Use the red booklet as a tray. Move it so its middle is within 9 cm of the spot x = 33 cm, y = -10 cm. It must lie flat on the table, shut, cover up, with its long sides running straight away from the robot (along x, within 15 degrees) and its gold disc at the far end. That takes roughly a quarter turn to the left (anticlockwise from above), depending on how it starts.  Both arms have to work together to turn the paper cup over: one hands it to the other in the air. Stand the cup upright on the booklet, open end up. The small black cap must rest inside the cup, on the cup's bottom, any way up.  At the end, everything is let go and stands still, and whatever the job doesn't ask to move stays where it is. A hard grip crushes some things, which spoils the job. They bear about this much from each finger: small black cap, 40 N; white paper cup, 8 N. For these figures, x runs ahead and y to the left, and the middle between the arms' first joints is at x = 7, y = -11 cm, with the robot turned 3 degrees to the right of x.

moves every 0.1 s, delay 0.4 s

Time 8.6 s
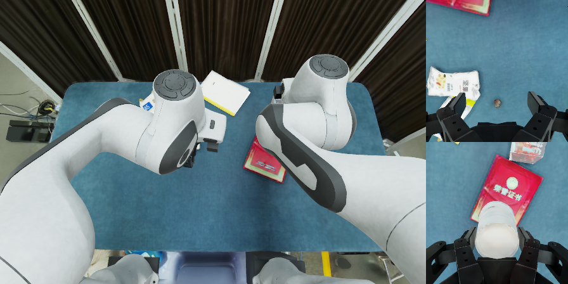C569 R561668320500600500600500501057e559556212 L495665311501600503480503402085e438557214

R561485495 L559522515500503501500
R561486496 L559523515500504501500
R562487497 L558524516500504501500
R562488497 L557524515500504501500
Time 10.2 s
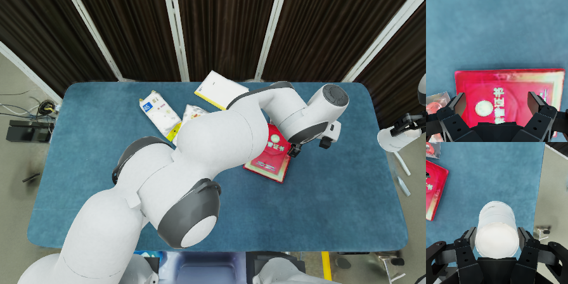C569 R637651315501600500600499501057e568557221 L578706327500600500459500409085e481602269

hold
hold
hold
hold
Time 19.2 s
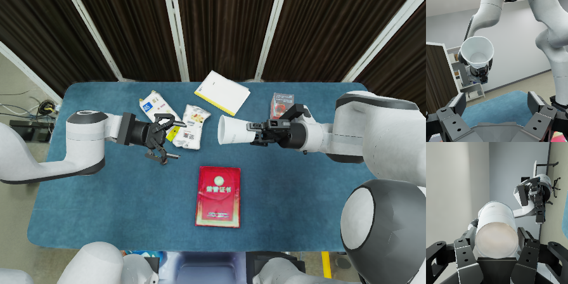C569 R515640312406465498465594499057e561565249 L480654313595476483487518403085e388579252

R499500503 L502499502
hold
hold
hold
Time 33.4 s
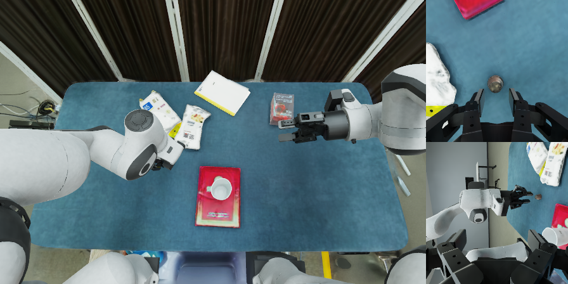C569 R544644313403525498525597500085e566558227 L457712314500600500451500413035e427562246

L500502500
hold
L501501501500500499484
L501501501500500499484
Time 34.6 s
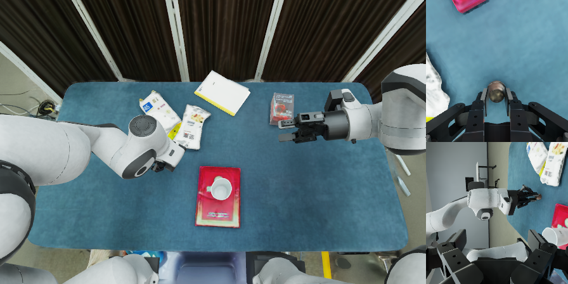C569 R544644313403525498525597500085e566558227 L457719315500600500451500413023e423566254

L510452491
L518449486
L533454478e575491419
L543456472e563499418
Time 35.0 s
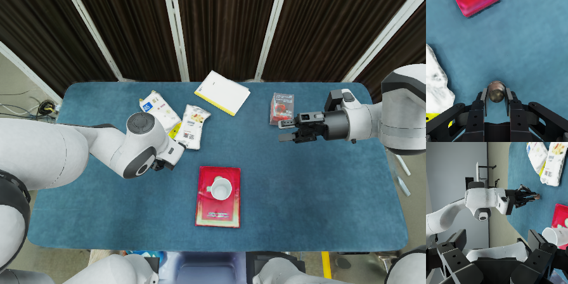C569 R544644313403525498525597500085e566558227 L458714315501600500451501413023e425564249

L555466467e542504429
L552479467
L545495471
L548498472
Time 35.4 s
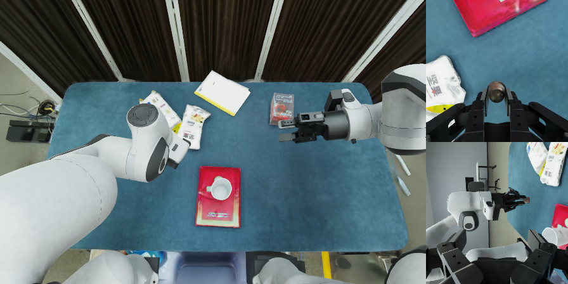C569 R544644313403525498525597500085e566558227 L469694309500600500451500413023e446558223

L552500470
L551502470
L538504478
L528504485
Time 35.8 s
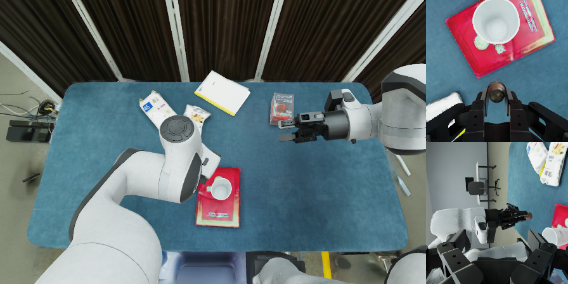C569 R544644313403525498525597500085e566558227 L490689296501600500450500413023e456560205

L511503494
L502501499e497498505
L498499502e497498503
hold
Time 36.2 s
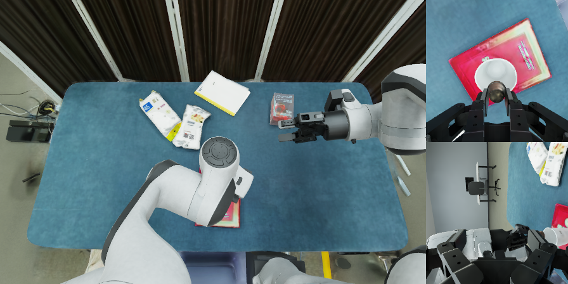C569 R544644313403525498525597500085e566558227 L508691285501600500451500413023e457561202

hold
hold
hold
hold
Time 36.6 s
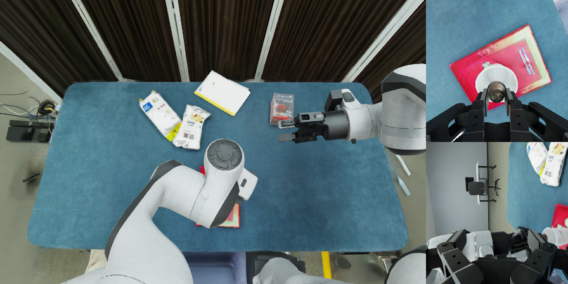C569 R544644313403525498525597500085e566558227 L508691285501600500451500413023e456560204

hold
hold
L500505500
L500510500
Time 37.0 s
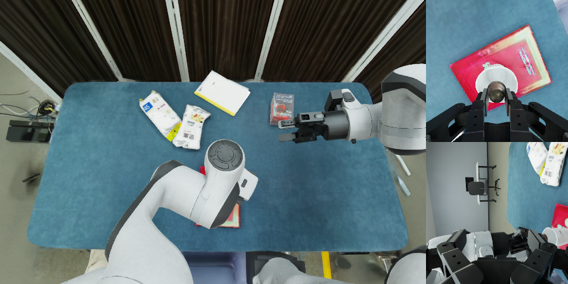C569 R544644313403525498525597500085e566558227 L508691285501600500451500413023e456560204

L501519500
L501524501
L502524501
L502520501
L502513501
L501508500
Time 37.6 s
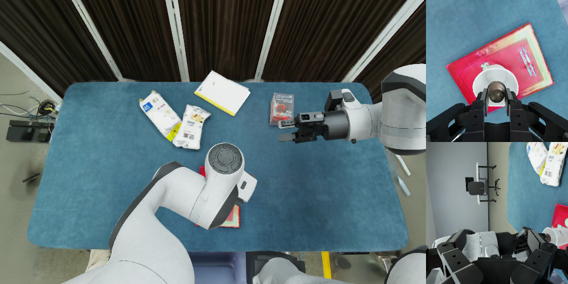C569 R544644313403525498525597500085e566558227 L508697284500600500451500413023e456560210

L502503500
hold
L501500501500500500504
hold
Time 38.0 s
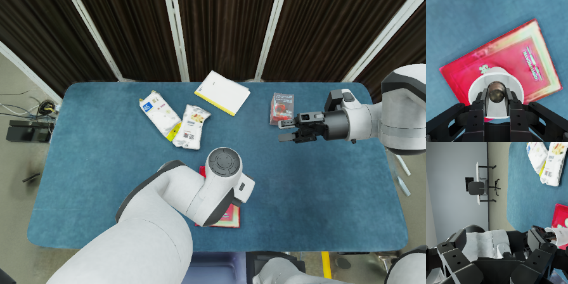C569 R544644313403525498525597500085e566558227 L508703285500600500451500413023e456560219

hold
hold
hold
hold
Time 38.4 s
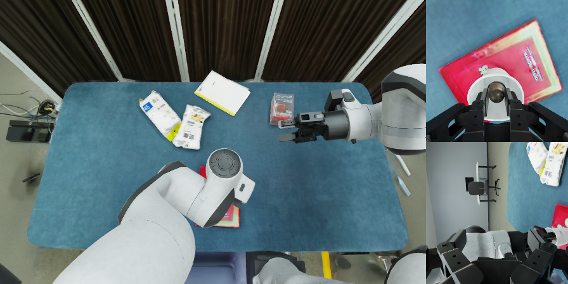C569 R544644313403525498525597500085e566558227 L508703285500600500451500413024e457560219

hold
L500492501
L500485501
L500473499
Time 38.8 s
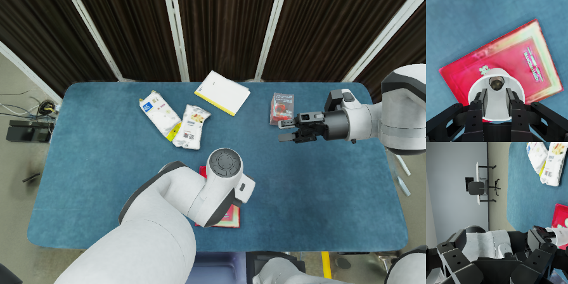C569 R544644313403525498525597500085e566558227 L509703285500600500451500413027e456560219

L499478498
L500469499
L491460499500500500540
L484447502500500500540
L467451502500500500540
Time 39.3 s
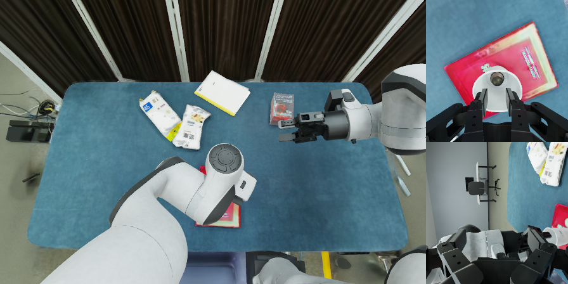C569 R544644313403525498525597500085e566558227 L509695285500600500451500413027e454560211

L455461503499500500540
L441472508499500499538
L439477508499500500529
L440483507499500500520
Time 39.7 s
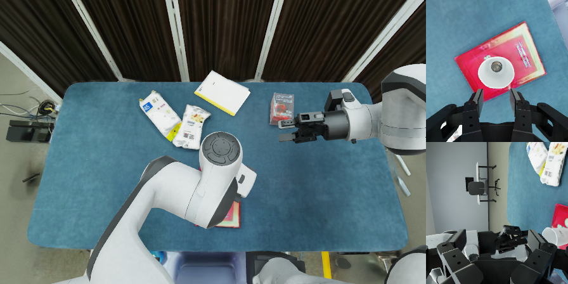C569 R544644313403525498525597500085e566558227 L503676286499600501451501413047e453563191

L441486507499500500512e492503490
L457491506e493500496
L474496503
L492499500
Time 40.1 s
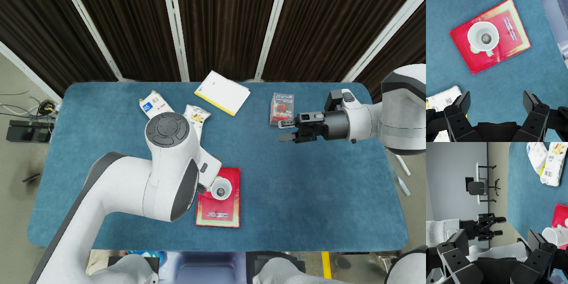C569 R544644313403525498525597500085e566558227 L481667289500600500451500413077e450566180

L496500499
L498501499
L498502499
L498502499
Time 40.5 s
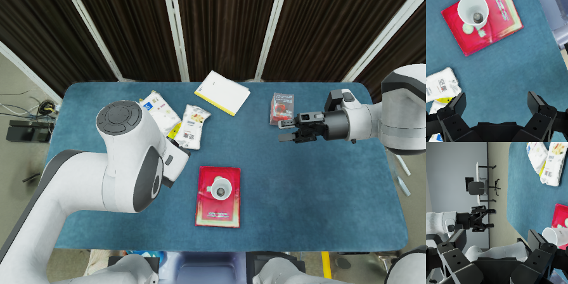C569 R544644313403525498525597500085e566558227 L466663292500600500451500413085e449567178

hold
hold
hold
hold
hold
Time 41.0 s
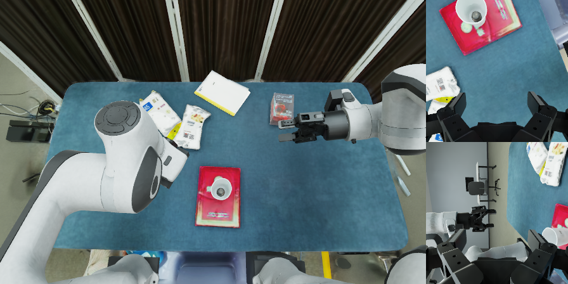C569 R544644313403525498525597500085e566558227 L466663292500600500451500413085e449567178

hold
hold
hold
hold
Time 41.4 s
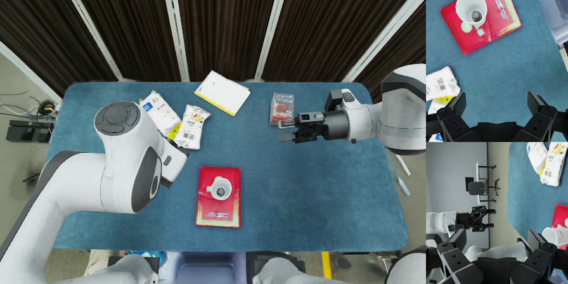C569 R544644313403525498525597500085e566558227 L466663292500600500451500413085e449567178

hold
hold
hold
hold
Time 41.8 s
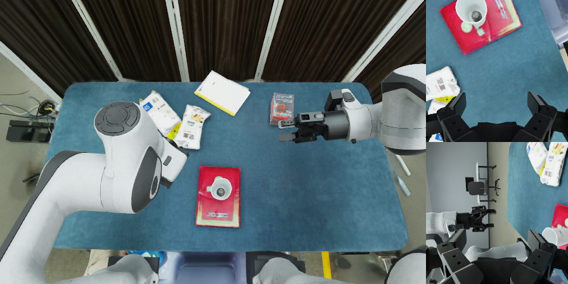C569 R544644313403525498525597500085e566558227 L466663292500600500451500413085e449567178

hold
hold
hold
hold
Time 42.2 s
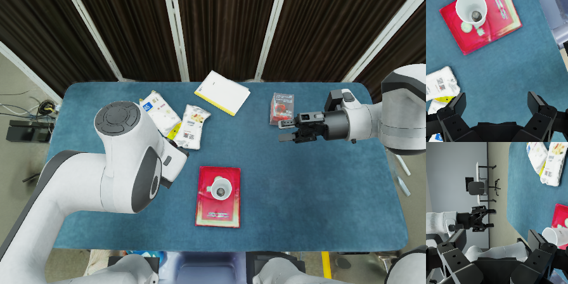C569 R544644313403525498525597500085e566558227 L466663292500600500451500413085e449567178

done
